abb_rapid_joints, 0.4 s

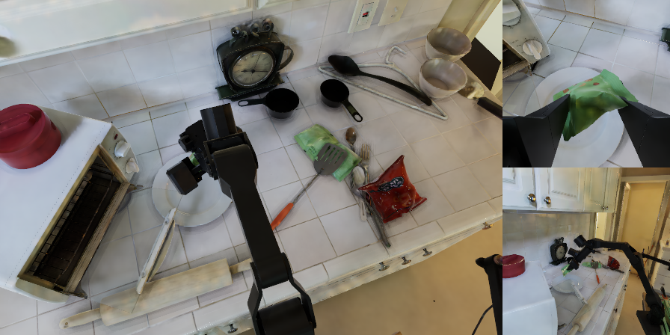R joints -29 122 117 -46 -17 -17, 510 -222 119, 65 -3 -76, -9 -100 -3, 54. Camera 151 -20 773, 34 -36 -87, -72 -69 0
MoveAbsJ [-28.6,122.1,116.5,-46.3,-16.5,-17.3], vmax, fine, tool0;
g_MoveTo 53.6;

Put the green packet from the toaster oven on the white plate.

MoveAbsJ [-28.5,121.2,99.0,-29.6,-16.3,-17.3], vmax, fine, tool0;
g_MoveTo 50.3;
